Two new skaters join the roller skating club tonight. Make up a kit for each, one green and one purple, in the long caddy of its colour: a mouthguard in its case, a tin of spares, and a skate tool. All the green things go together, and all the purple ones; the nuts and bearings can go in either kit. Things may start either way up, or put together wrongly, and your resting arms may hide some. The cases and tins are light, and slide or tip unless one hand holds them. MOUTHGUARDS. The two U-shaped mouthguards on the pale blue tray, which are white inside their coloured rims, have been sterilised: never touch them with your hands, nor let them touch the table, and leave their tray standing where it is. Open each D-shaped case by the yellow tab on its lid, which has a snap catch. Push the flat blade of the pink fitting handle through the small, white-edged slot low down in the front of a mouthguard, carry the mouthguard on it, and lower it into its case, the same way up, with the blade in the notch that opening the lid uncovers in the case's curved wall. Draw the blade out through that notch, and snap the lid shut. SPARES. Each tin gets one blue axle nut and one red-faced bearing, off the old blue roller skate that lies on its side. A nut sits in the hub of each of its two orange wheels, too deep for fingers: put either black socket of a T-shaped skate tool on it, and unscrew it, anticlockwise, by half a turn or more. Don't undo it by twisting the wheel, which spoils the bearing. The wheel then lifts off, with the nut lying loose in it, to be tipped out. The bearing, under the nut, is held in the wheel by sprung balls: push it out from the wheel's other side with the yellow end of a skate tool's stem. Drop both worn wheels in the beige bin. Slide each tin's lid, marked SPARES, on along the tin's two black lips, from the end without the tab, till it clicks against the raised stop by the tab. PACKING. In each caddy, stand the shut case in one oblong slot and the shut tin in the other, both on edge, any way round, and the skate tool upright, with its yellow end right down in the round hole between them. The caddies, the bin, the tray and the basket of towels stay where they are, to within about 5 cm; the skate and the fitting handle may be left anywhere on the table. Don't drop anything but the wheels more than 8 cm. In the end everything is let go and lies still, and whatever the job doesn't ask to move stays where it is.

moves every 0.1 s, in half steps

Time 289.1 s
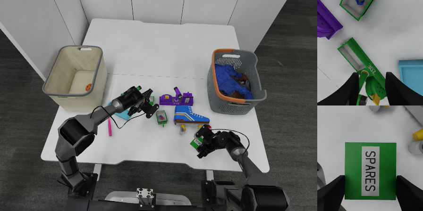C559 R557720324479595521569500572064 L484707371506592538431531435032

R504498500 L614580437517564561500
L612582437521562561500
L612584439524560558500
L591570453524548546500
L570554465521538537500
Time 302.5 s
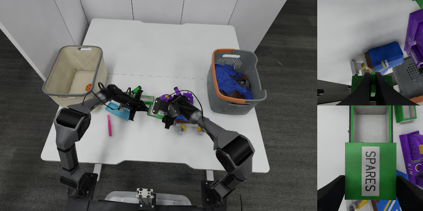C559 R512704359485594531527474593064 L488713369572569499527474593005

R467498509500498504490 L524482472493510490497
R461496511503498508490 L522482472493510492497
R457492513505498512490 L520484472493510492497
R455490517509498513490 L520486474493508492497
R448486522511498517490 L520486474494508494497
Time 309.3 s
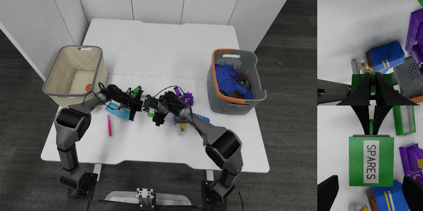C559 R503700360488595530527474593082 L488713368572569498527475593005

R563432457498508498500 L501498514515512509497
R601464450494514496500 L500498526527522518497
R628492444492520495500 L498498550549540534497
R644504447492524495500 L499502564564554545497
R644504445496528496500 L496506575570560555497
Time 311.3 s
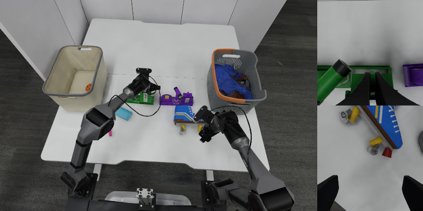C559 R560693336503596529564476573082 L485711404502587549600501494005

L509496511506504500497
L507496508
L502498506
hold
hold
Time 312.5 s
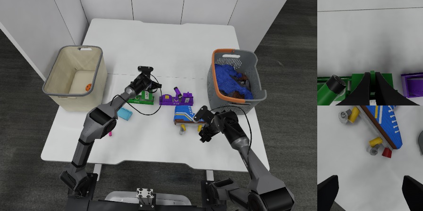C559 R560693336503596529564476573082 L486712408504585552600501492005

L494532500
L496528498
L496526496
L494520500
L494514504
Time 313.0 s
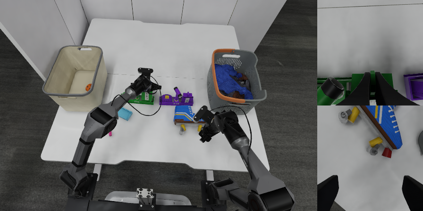C559 R560693336503596529564476573082 L486716409504586552600501491005

L495510508500496500497
L495506512
L495504508508496499497
L496502502514496499497
L493504492520496496497
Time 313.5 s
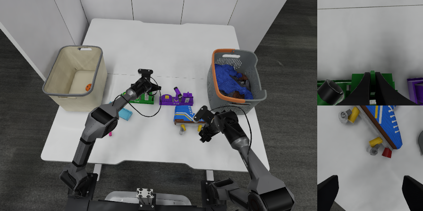C559 R560693336503596529564476573082 L486718410502583555600502493005

L497498486524498496497
L501492484526500496497
L501494482526500496497
L501494482526500496497
L501496482524500494497
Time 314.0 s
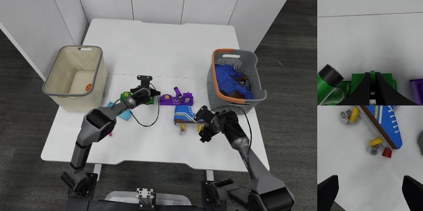C559 R560693336503596529564476573082 L485719407504573569600503492005

L501500482520498495497
L499504484518498495497
L497506486514498497497
L497508486510498497497
L497506490
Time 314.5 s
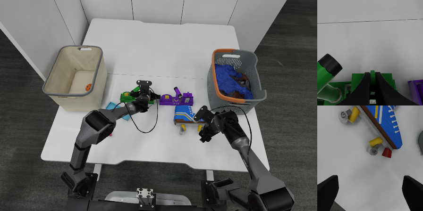C559 R560693336503596529564476573082 L486720405505564577600501492005

L497506490
L495506492
L495506492
L495506492
L495504492
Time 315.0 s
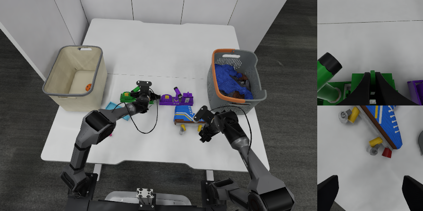C559 R560693336503596529564476573082 L486720405506564577600501492005

L495506492
L498504494
L498504496
L498504496
L498504496
L500504498
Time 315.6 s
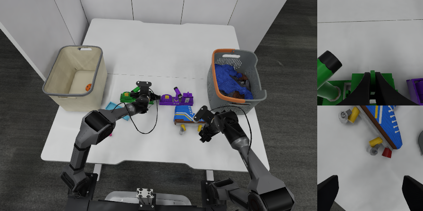C559 R560693336503596529564476573082 L486720404506564577600500492005

L498504498
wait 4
L500502500500498502520
L500502500500498500520
L500502500500498500513
L496500504
L494498506
L496498506
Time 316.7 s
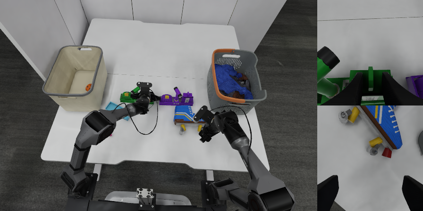C559 R560693336503596529564476573082 L486721403506564576600501492023

L496496504
L496496504
L498496504
L500494504
L500496504
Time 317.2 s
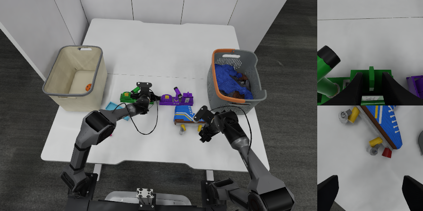C559 R560693336503596529564476573082 L486721403505564576600500492023

L500496504
hold
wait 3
L499482490
L499464482
L487444461496502504500
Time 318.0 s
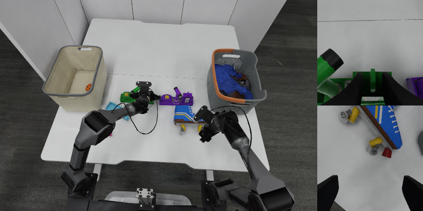C559 R560693336503596529564476573082 L485718403505564576600500493023

L479428439494504506500
L459444409485508517500
L441464386478512524500
L426480371470516526500
L418484368468518525500
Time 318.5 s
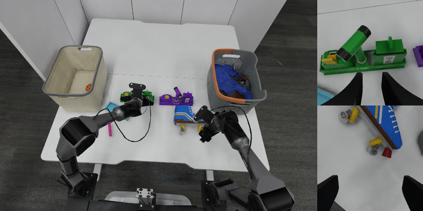C559 R560693336503596529564476573082 L474707384500574568598511487023

L418484366469520520500
L418484366471520516500
L418484368473522510500
L418484368472522506500
L418484368476522500500
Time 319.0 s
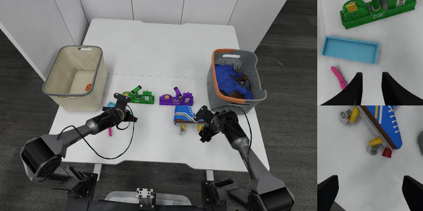C559 R560693336503596529564476573082 L456702357501586552594516471023

L422484368480522496500
L426484373487520489500
L429486377493518484500
L438488392503514482500
L444488402510510479500
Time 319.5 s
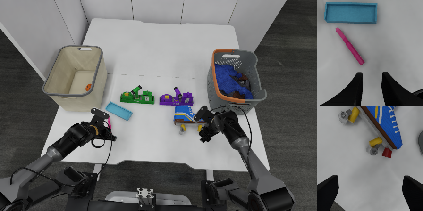C559 R560693336503596529564476573082 L440697332515587546592506460023

L458492425513506481500
L470496442513504485500
L485500467509502491500
L495502484504502496500
L500504494
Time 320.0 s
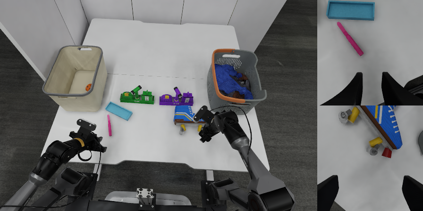C559 R560693336503596529564476573082 L435695323522582552591501459023

L502504496
L502504498
L502504498
L502504498
hold
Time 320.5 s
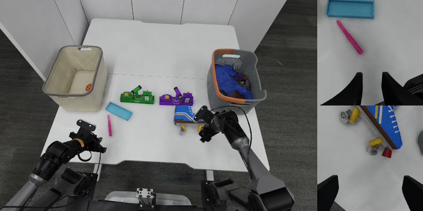C559 R560693336503596529564476573082 L435696323522583552591501460023

hold
hold
hold
hold
hold
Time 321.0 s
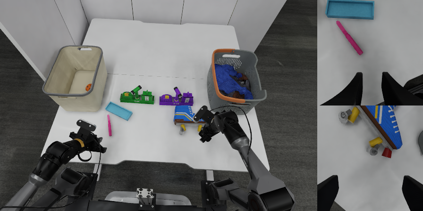C559 R560693336503596529564476573082 L435696323523582552591500459023

hold
hold
hold
hold
hold
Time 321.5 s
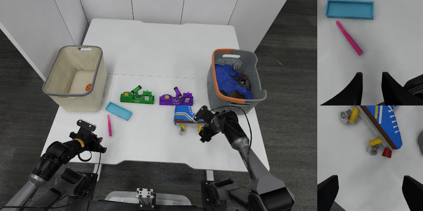C559 R560693336503596529564476573082 L435696323523582552591500459023

hold
hold
hold
hold
hold
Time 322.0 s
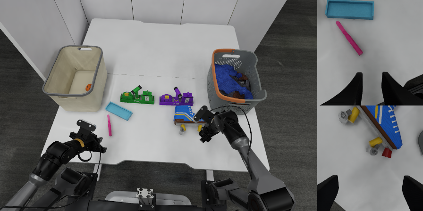C559 R560693336503596529564476573082 L435696323523582552591500459023

done
